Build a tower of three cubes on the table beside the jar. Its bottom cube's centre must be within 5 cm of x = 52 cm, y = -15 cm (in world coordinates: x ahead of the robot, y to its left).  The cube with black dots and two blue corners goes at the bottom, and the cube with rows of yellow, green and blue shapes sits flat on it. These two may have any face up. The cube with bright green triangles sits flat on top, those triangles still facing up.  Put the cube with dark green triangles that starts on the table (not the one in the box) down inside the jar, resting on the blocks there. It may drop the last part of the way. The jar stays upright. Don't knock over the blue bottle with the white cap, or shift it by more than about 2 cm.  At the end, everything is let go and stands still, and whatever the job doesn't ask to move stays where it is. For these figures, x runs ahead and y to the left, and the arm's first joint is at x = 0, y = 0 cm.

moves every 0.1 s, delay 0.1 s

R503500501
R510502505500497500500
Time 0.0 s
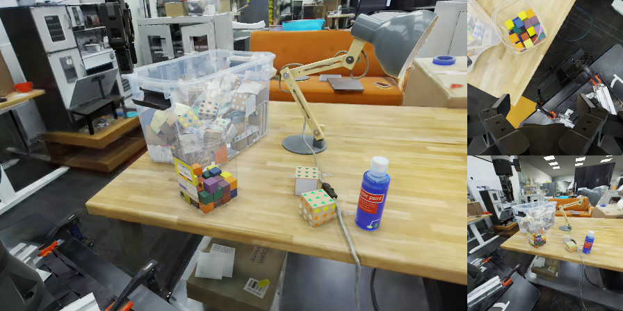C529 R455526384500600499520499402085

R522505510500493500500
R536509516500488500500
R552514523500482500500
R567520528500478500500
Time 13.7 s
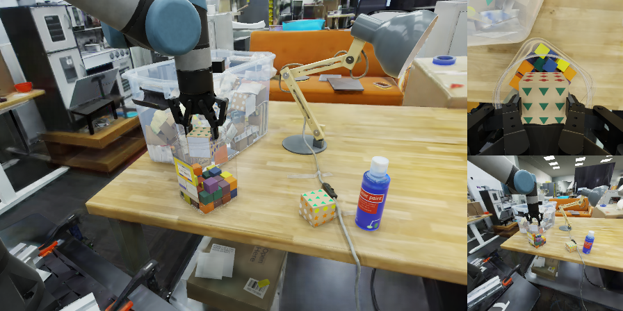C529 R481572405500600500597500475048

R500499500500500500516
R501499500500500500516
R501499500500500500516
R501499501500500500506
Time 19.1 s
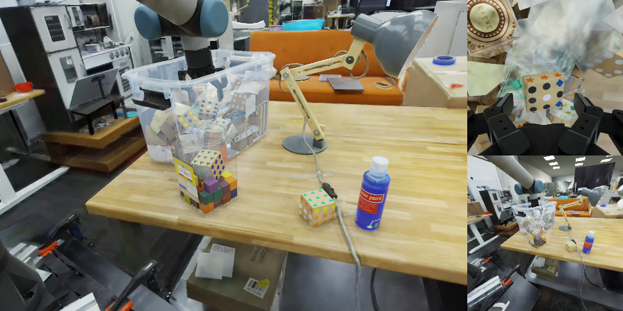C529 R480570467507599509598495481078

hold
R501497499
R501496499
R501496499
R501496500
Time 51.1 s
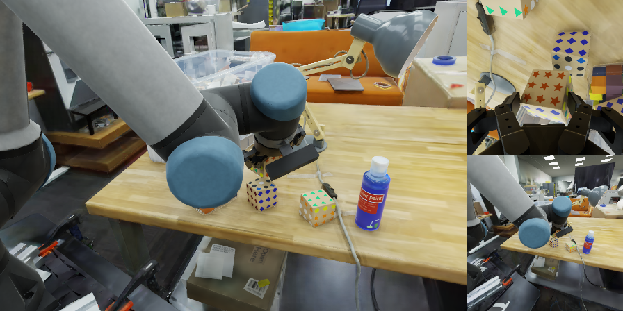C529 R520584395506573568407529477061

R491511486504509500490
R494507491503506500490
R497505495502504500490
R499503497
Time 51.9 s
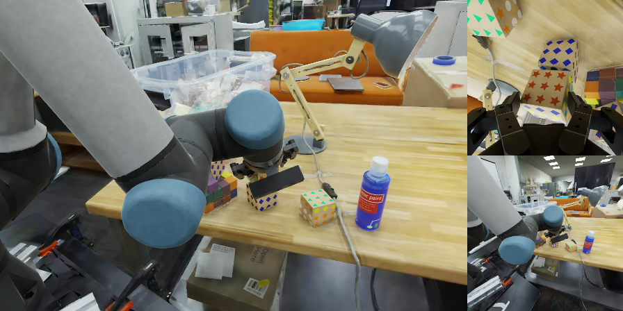C529 R517587391513570570405529488061

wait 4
R500501500
R500502499
R499503499
R499503499499499500490
R499503499
R499504499
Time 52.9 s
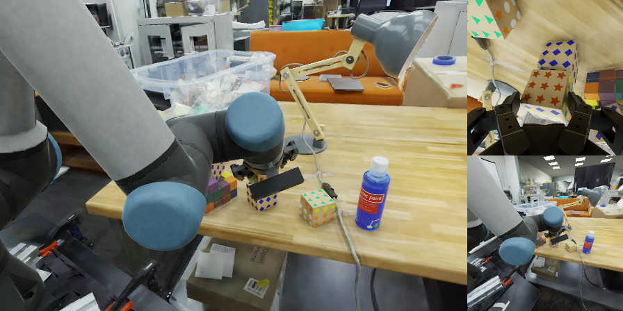C529 R517588391513570570405529488061

R499504499
R500504499
R500504499
R500504500
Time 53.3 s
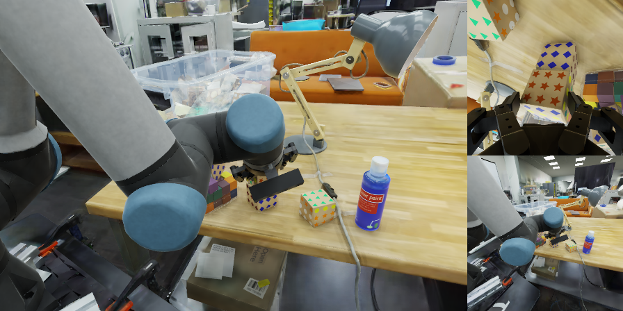C529 R517588391512571570405529487061

R500504500
R500504500
R500504500
R500505499
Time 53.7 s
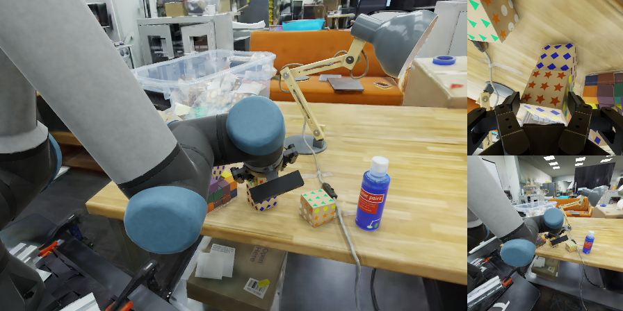C529 R517589391512571570405529487061

R500505500
R500505500
R500500500
hold
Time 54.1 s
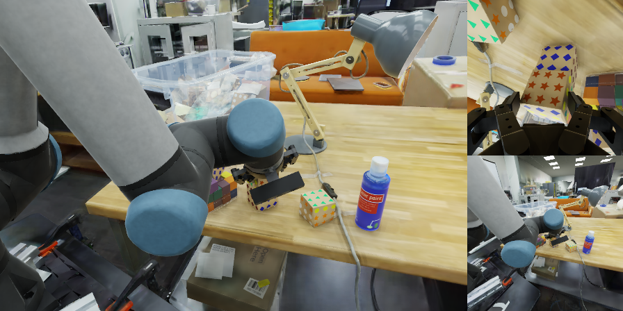C529 R517590391512570570405529487061

R499499500
R500498499
R500497499
R500497499
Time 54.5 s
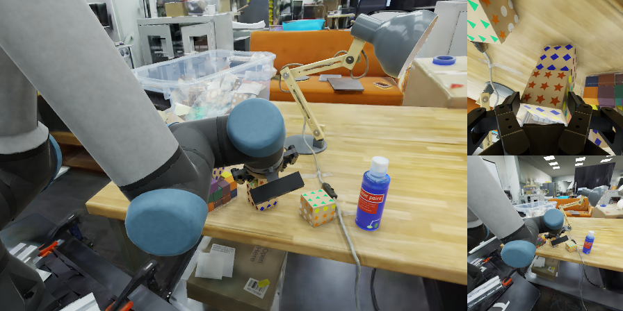C529 R517590391512570570405529487061

R501497500
R501498500
R501498500
R501498500
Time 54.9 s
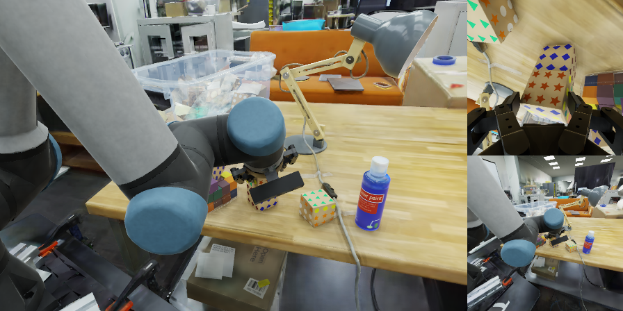C529 R517589391512571570405529487061

hold
hold
hold
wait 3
R500501500501500500521
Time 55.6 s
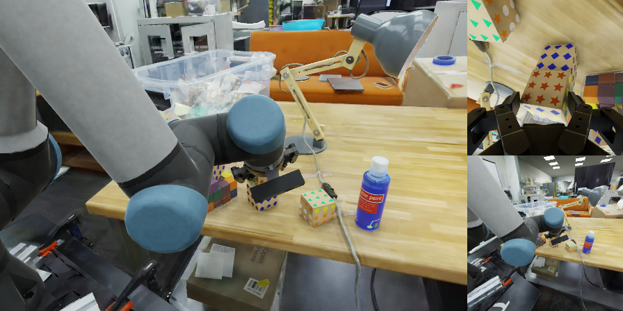C529 R517589391512571570405529487061

R500501500501500500521
R500501500501500500521
R500501500500500500521
R500501499500500500521
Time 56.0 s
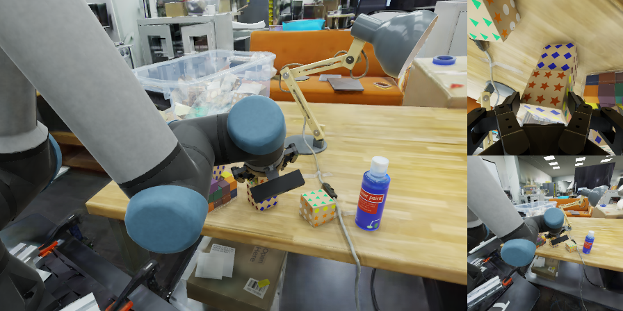C529 R517589391512570570405529487073

R500501499500500500509
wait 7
R498494494
R497488489
R498479481
